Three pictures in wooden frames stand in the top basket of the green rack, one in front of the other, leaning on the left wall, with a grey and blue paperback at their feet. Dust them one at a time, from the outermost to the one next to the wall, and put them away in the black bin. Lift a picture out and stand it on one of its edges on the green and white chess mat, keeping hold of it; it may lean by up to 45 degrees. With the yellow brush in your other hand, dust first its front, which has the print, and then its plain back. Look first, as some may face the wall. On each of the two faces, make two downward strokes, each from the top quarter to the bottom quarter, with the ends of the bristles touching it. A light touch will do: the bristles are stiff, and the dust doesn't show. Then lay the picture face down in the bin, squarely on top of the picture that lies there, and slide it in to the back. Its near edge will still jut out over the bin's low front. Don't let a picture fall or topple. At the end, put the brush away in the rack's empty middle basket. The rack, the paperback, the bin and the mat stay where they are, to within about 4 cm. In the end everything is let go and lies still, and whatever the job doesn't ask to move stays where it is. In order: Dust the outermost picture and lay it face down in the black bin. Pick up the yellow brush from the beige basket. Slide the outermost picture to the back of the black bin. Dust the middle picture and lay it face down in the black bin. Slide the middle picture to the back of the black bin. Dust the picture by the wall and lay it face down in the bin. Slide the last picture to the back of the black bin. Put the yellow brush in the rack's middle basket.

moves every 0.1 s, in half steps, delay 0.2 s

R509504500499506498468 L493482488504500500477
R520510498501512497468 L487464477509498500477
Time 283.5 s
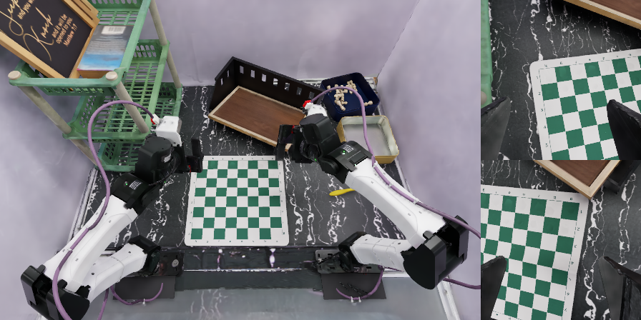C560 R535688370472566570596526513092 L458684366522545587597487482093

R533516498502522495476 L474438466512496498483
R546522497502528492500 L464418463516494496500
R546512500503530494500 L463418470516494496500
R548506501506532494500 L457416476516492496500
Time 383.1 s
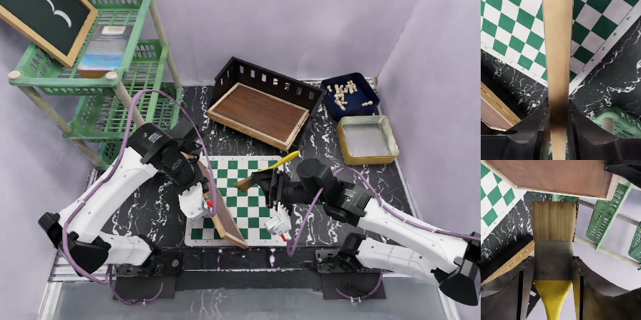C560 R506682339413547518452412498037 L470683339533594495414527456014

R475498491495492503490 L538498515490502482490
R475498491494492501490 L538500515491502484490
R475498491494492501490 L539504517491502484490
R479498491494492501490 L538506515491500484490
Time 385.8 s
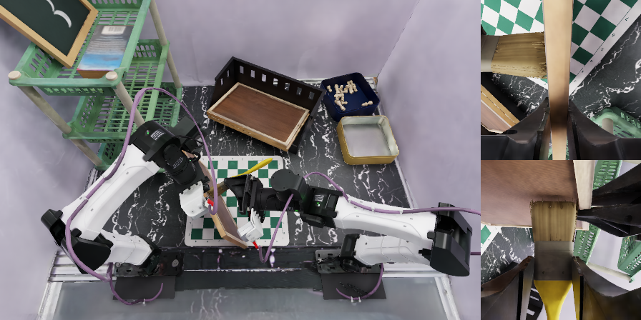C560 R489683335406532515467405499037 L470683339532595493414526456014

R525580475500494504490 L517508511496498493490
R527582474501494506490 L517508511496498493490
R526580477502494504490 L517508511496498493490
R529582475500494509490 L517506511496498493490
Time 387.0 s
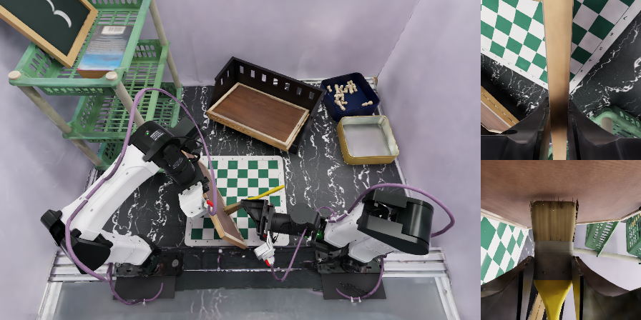C560 R499712332404519519480402499037 L470683339531595493413525457014

R543574479482488471490 L522506511495498491490
R552546492483486473490 L521504509495498491490
R540514506487488477490 L521504509495498491490
R523492521493492483490 L522504511495498491490
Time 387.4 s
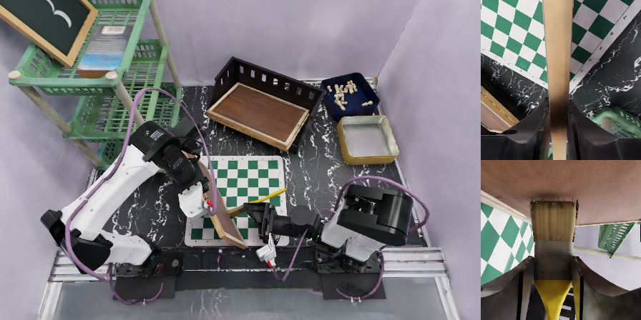C560 R502715332404524515476403503037 L470683339531595493413525457014

R504500520494494481490 L520504512495496491490
R491496530495494478490 L520504512495496491490
R488486536496496477490 L520504512495496491490
R489478538498496480490 L522504511495498491490
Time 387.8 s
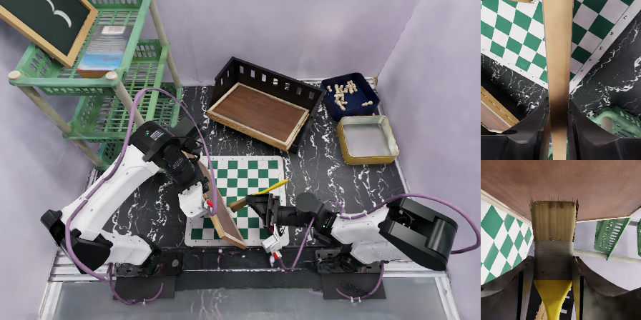C560 R501707337404525513475403503037 L470683339531595493413525457014

R484470536498498480490 L522504511495498491490
R480476534498498480490 L521504509495498491490
R481480531496498480490 L520504512495496491490
R475474534498498480490 L520504512495496491490
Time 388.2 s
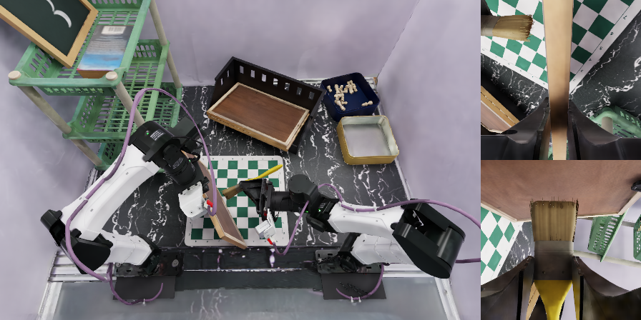C560 R495697344404527512473404502037 L470683339531595493413525457014

R473480538496500480490 L520504512495496491490
R471486534496500480490 L521504509495498491490
R468486534497500481490 L521504509495498491490
R464484534498500480490 L522504511495498491490
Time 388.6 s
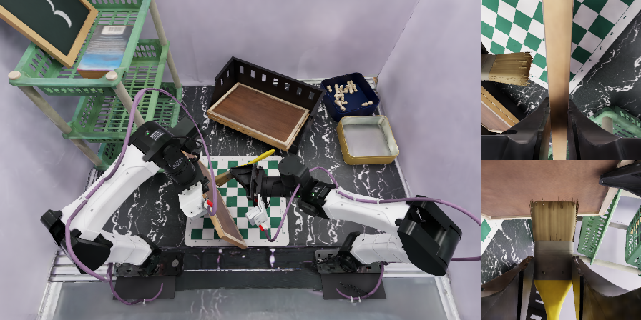C560 R489687349405529512471404501037 L470683339531595493413525457014

R463484532498500480490 L520504512495496491490
R461488528499504482490 L520504512495496491490
R463496525500508484490 L520504512495496491490
R474514494499504487490 L521504509495498491490
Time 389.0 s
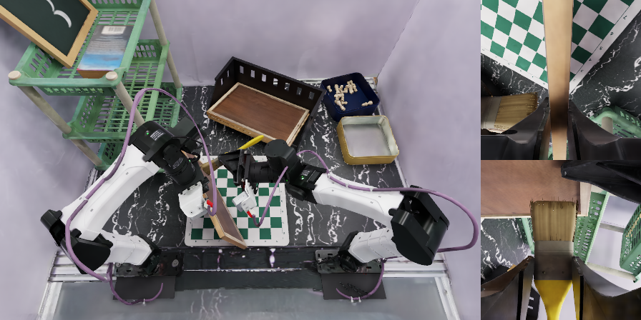C560 R482679355406531511469405500037 L470683339531595493413525457014

R480524463501500490490 L521504509495498491490
R498534463503498496490 L522504511495498491490
R510540476504500500490 L520504512495496491490
R525568479504500503490 L522504511496496489490
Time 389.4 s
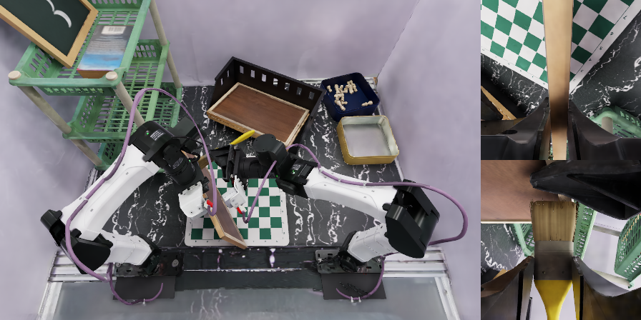C560 R477677354406532512467406499037 L469683339531595493413525457014

R532592475503498501490 L522504511497498490490
R530586476 L523504508497498490490
R530586476502498499490 L523504508497498490490
R530586479 L522504511497498490490
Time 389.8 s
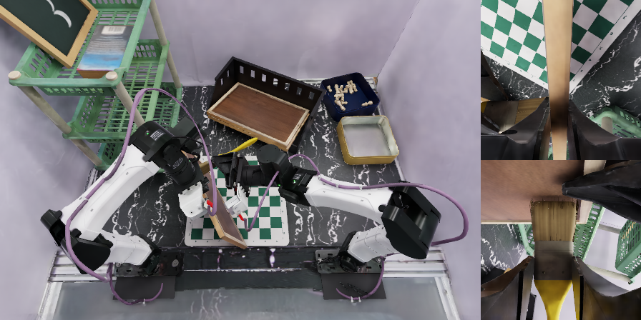C560 R480687352406530514470405497037 L469683339531595493413525457014

R531594478 L522504511497498490490
R534604479500496500490 L521504509497498490490
R536608478500496504490 L521504509497498490490
R530590479 L521504509495498491490
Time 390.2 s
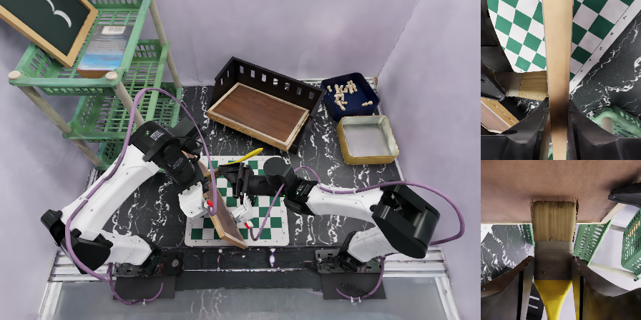C560 R483694351405527516472404495037 L470683339531595493413525457014

R530590476494496501490 L521504509497498490490
R527582474489494501490 L521504509497498490490
R530592472485494502490 L521504509497498490490
R535614469479496491490 L521504509495498491490
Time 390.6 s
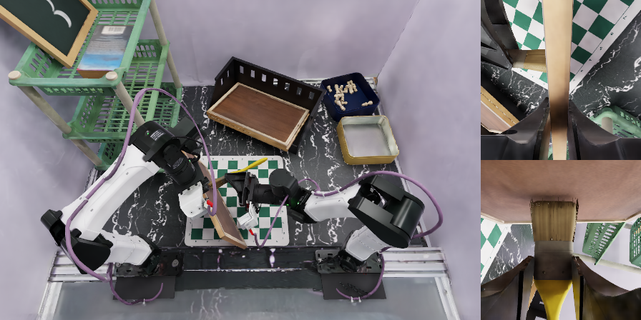C560 R487705351404523517476403494037 L470683339531595493413525457014

R538618465474496487490 L521504509495498491490
R531596465477494488490 L521504509495498491490
R540562473483492482490 L521504509495498491490
R549534485488488479490 L521504509495498491490
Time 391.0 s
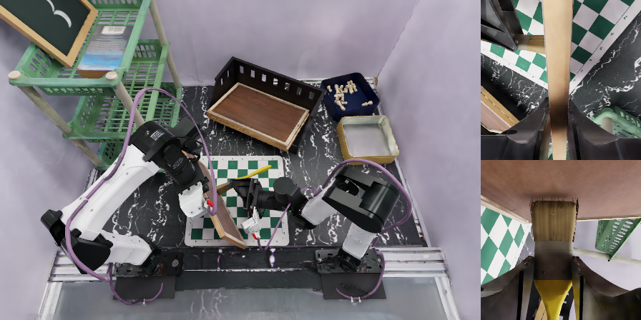C560 R491717351405524518476403500037 L470683339531595493413525457014

R559500495493488472490 L521504509495498491490
R564474504500488470490 L521504509495498491490
R564464513502492467490 L521504509495498491490
R571484513496496468490 L526490513499498489490
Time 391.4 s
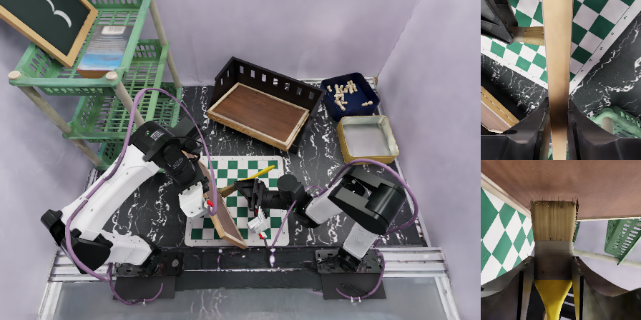C560 R496713351405529515471404501037 L470683339531595493413525457014

R585514513489504467490 L529474519499498487490
R594542505483508468490 L532464521501498486490
R598554500478512476490 L530450525508496482490
R598550499477514483490 L529440527514494476490
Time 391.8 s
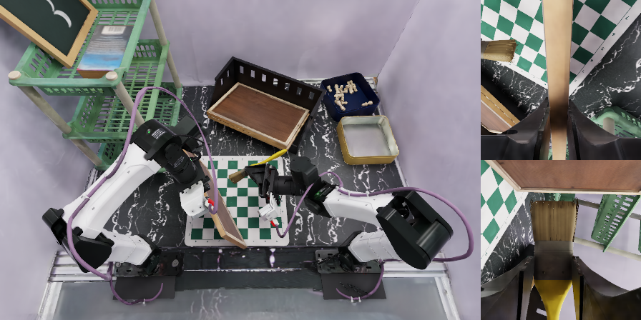C560 R507704358409536519463407500037 L471683341530595491413524457014

R601550501478518489490 L527426528519490469490
R577554490481512490490 L526426527521490468490
R575564483477514492490 L527414533525488463490
R577568482477516495490 L528406537530486458490
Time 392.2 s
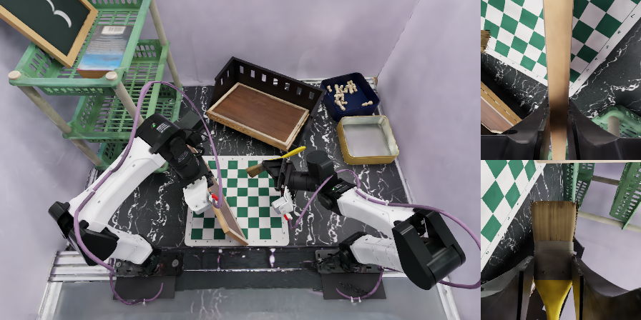C560 R519704362412538528463408508037 L472681342532595493414526456014

R593570487474522498490 L529392541534482454490
R577562487478518498490 L529396536532484455490
R571562484478516501490 L530386538536484450490
R569564480474518503490 L530378543537484447490
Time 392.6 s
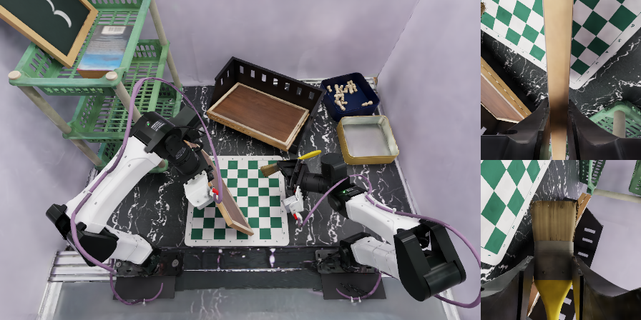C560 R531708365415539536465408517037 L473677346537593501418534454014

R576570481473520506490 L532372546539482446490
R580568483473524506490 L537356555546480438490
R572568478473522508490 L541342562550480433490
R546556475479512507490 L535356551545484441490
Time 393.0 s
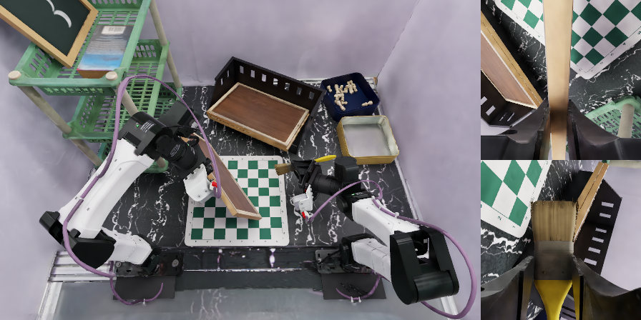C560 R544714367420540545471409528037 L474670351546588513426546451014

R524548473481506506490 L533370539540490448490
R502540471484498504490 L535360542542490445490
R498536471486496503490 L535344551548486439490
R498536471488498502490 L533346548548488442490
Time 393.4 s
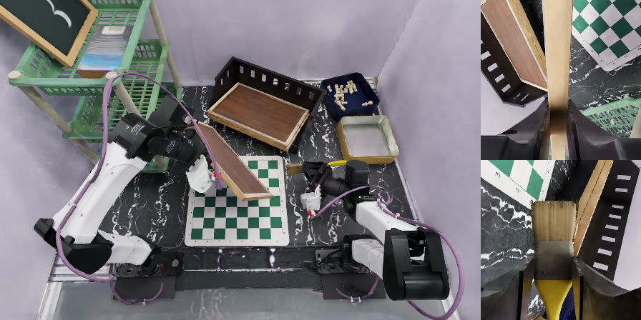C560 R549716367422539548474409533037 L476666355552583522433555450014

R498534471488498502490 L528356537544492448490
R498534471487498501490 L523374526539498455490
R502534474487498501490 L524360535544492451490
R500530475489498501490 L525340550554488440490
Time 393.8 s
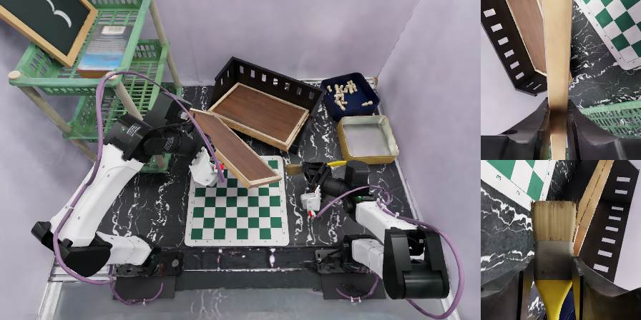C560 R548716366421539548475409533037 L478661359557576531441564451014

R498522480491498500490 L525344546552488441490
R499514487493498499490 L520354537549492448490
R500504496 L520346539552490446490
L517356534548492451490
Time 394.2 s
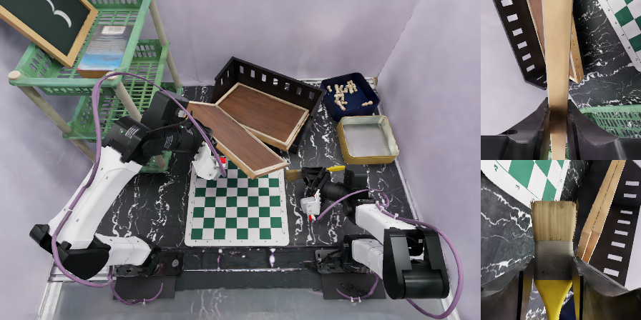C560 R548721363421542545475411538037 L479656364562567540451573453014

R500494504 L516342546556486444490
R501492506 L512342539554488449490
R501492506 L508344532552490453490
R499490507 L505348522547494458490
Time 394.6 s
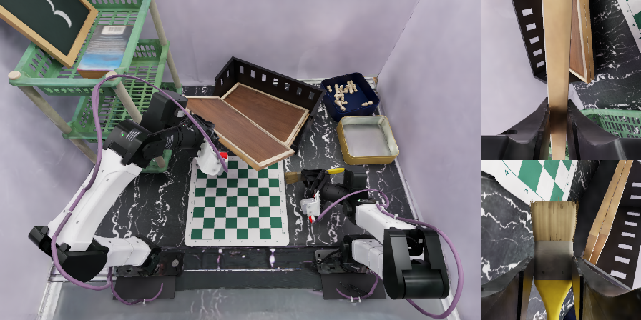C560 R548721362421542544475412540037 L481655367565561546458579455014

R501492506 L505354513545498461490
R501492506 L506346524552492453490
R501492506 L505348522550492454490
R501492506 L505354522549494457490
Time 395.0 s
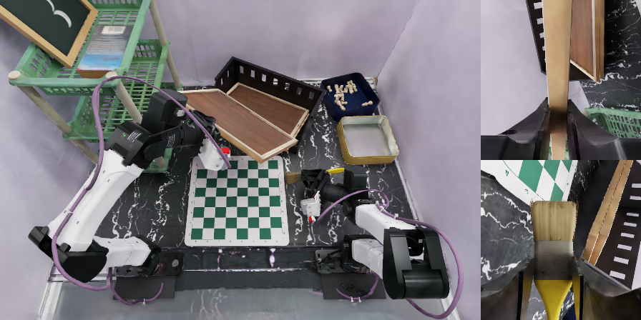C560 R548721362421542544474412539037 L481652369566556550463582457014

R500494504 L508356535551490456490
R499496503 L513370543552486453490
L512376551554484449490
L514386547553486455490
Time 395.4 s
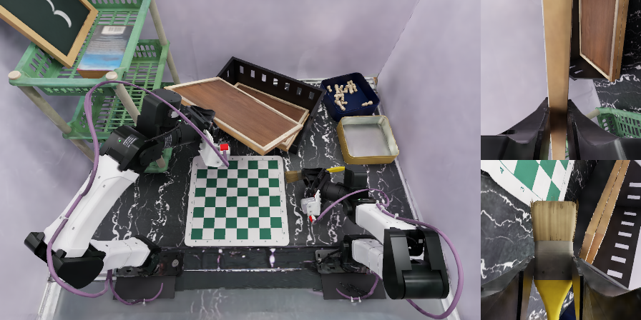C560 R548720363421542544474411538037 L482648371568547556471588462014

L515386540550492459490
L512394525546496463490
L506406515543498467490
L506404506540500469490
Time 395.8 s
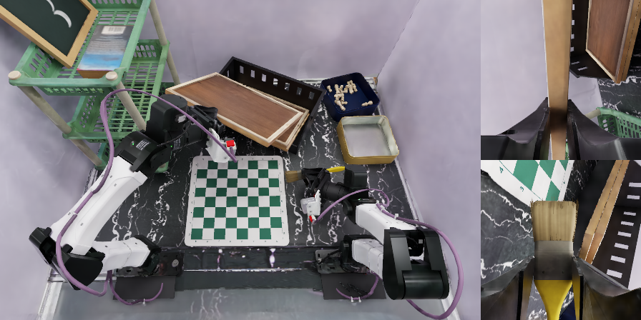C560 R548720363421542544474411538037 L483653377567541562477591464014

L502406499536500471490
L502398499538500470490
L502396499539500472490
L500396500537500472490
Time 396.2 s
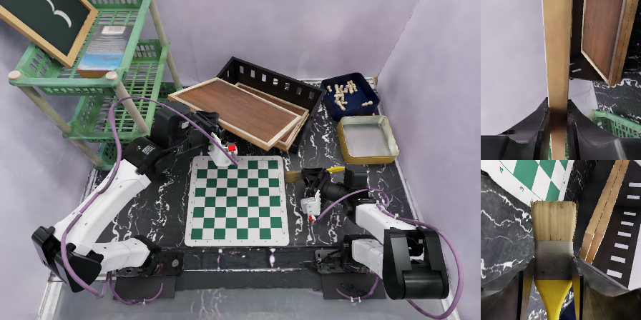C560 R548720363421542544474411538037 L483659376566543561477590462014

L502394504537500472490
L503394505537500472490
L505396504537500472490
L506396503536502473490
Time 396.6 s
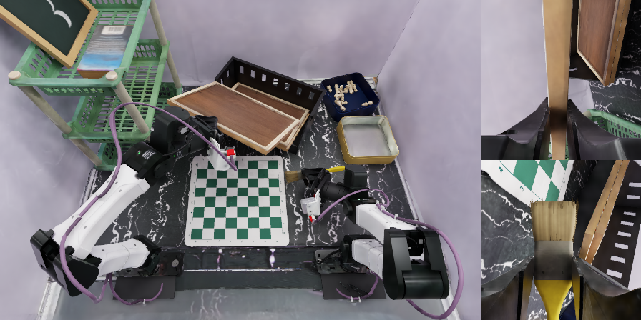C560 R548720363421542544474411538037 L482662375566544561477589462014

L506394506536500473490
L507388508537500472490
L508384507537502472490
L508382510537500472490
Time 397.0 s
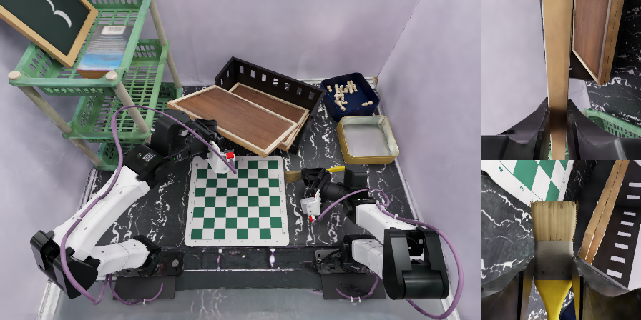C560 R548720363421542544474411538037 L481664375566545561476589461014

L508380510537500472490
L509380509539502472490
L508378510538500470490
L509382511537502472490
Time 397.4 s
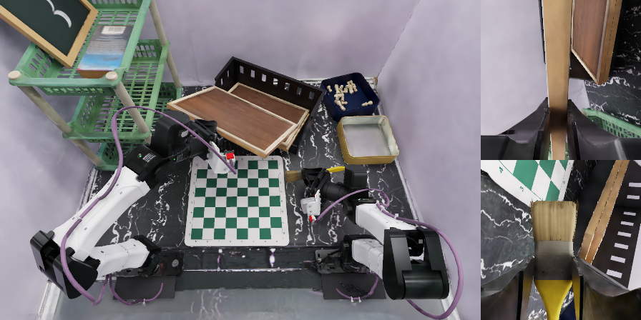C560 R548720363421542544474411538037 L481664374565544561476589461014

L513396511532502475490
L514416513528502480490
L514434513521502484490
L510448510516502487490
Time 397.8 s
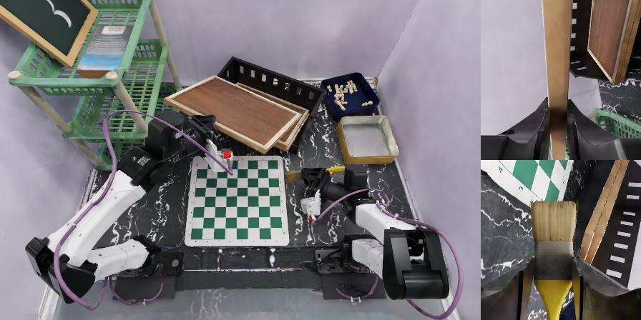C560 R548720363421542544474411538037 L481656374568534565482593469014

L508460507513502491490
L507474505508502493490
L505488504
L504500503
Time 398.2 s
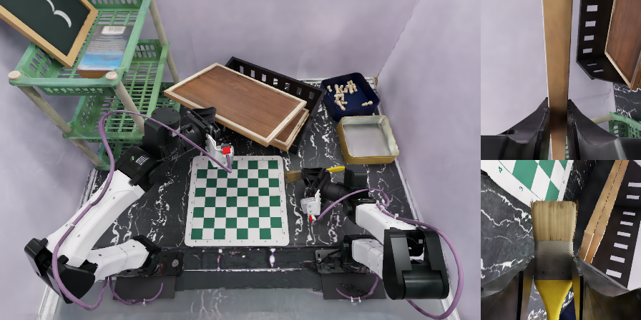C560 R548720363421542544474411538037 L482649375570525567488596476014

L502508504
L501510502
L501510502
L501508502
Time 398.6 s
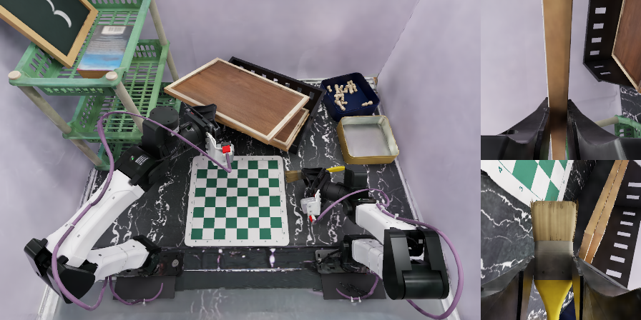C560 R548720363421542544474411538037 L483648376571525566488597477014

L500508500
L500506500
L497504499
L497504499
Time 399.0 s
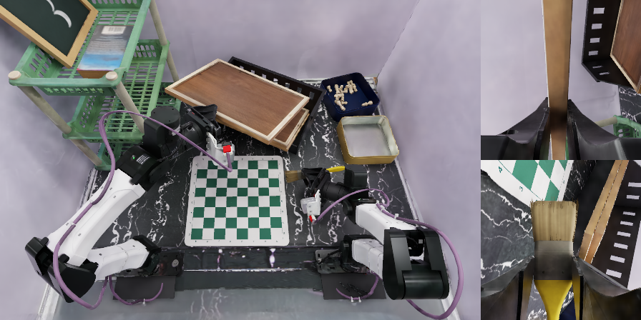C560 R548720363421542544474411538037 L483649376571525566488596476014

L497504499
L501490513511498494490
L504476528522494486490
L505502545525490486490
L504536557521486488490
L500552553512486493490
L500568553508486498490
L499564551509486495490
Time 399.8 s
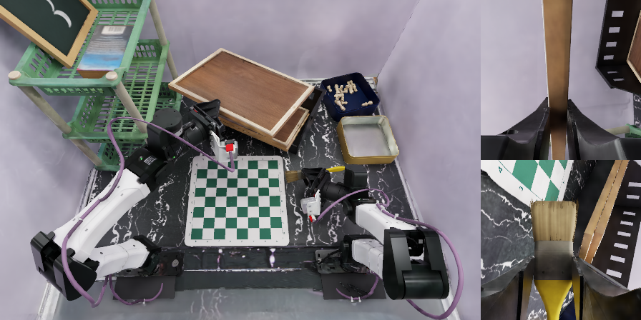C560 R548720363421542544474411538037 L486651381571515569493599485014

L497542540512488493490
L500548541512488493490
L501554543512488493490
L498542538512488493490
